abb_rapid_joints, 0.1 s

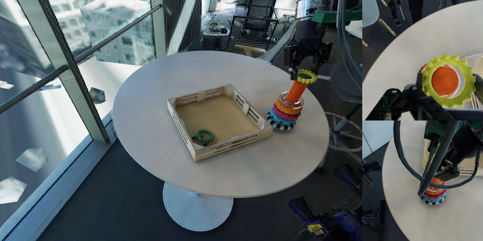R joints -11 29 1 -96 4 99 8, 537 -79 211, -44 14 -89, 32 95 -1, 65. Camera 271 523 549, 60 -34 -72, -48 -88 1
MoveAbsJ [-10.7,29.1,0.8,-96.3,3.9,98.5,8.4], vmax, fine, tool0;
g_MoveTo 65.4;

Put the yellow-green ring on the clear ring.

MoveAbsJ [-10.7,29.2,0.7,-96.1,4.2,98.2,8.5], vmax, fine, tool0;
g_MoveTo 25.6;
